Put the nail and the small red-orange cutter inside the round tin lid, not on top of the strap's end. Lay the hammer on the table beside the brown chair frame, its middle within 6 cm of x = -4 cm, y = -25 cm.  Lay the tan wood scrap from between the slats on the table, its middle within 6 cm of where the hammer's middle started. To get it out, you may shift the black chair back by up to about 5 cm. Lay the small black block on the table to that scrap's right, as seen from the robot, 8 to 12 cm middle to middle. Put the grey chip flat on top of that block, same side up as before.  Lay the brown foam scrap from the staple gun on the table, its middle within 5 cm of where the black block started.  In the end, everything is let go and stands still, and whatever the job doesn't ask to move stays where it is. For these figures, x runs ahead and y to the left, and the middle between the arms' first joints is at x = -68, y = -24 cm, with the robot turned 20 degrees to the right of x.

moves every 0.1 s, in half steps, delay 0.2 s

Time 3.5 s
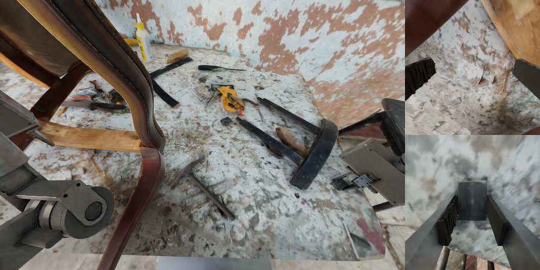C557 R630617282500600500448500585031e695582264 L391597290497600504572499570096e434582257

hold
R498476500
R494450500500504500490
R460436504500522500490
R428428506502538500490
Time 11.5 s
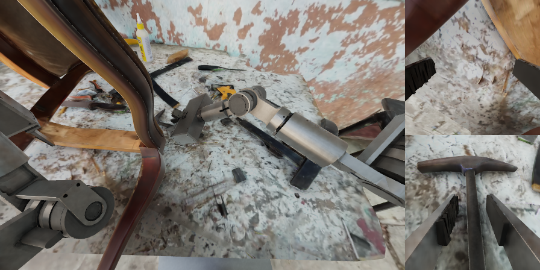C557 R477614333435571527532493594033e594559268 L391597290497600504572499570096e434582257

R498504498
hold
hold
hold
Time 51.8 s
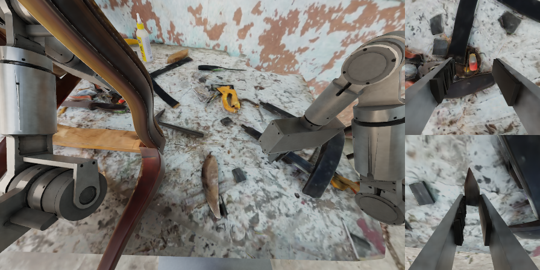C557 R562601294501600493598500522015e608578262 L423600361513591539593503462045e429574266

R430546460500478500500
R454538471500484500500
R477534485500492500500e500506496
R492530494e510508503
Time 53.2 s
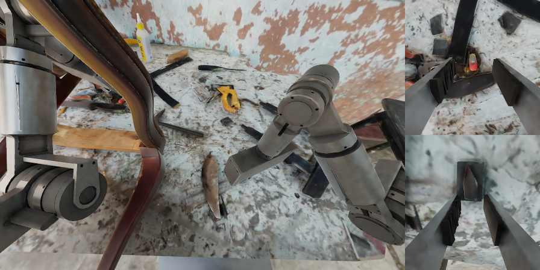C557 R543611283503600494591499542027e600578255 L423600361513591539593503462045e429574266

R556436499508500506500
R538458500506500504500
R520480499
R502496502
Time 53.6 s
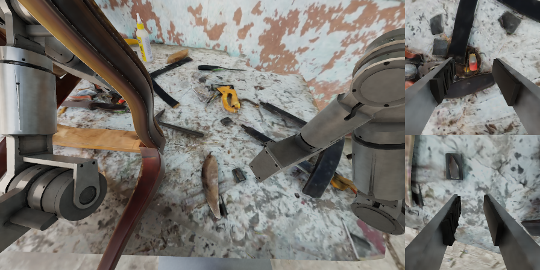C557 R553596282499600498591502542027e603577259 L423600361513591539593503462045e429574266

hold
hold
hold
hold
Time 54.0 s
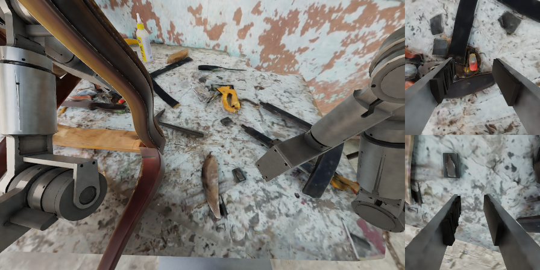C557 R555594282498600499591502542027e604577259 L423600361513591539593503462045e429574266

hold
hold
hold
hold
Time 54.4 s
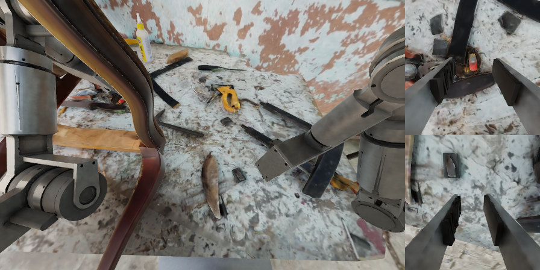C557 R555594282498600499591502542027e604577259 L423600361513591539593503462045e429574266

hold
hold
hold
hold
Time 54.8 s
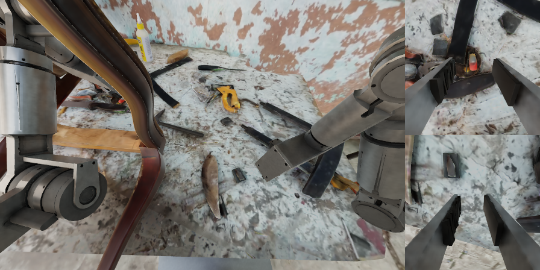C557 R555594282498600499591502542027e604577259 L423600361513591539593503462045e429574266

hold
hold
hold
hold
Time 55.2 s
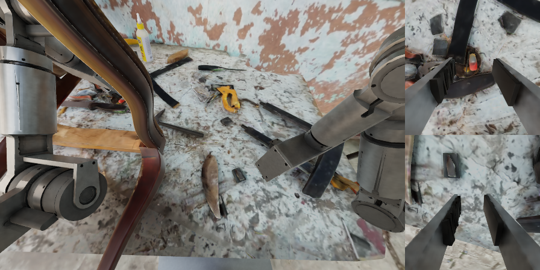C557 R555594282498600499591502542027e604577259 L423600361513591539593503462045e429574266

done
